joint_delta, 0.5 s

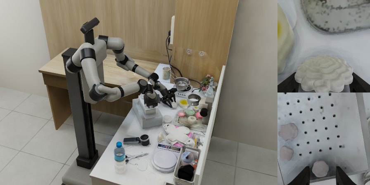R joints -46 36 -62 -108 -10 28 -69, 398 9 159, -14 30 -94, 90 43 0, 26. L joints 8 43 -9 -105 27 29 -11, 488 257 23, 69 -27 -67, -36 -93 1, 49. Camera 863 -1439 1310, -29 77 -56, 93 36 0

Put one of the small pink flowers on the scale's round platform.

R494502500488504510496484 L508510506480509504506518
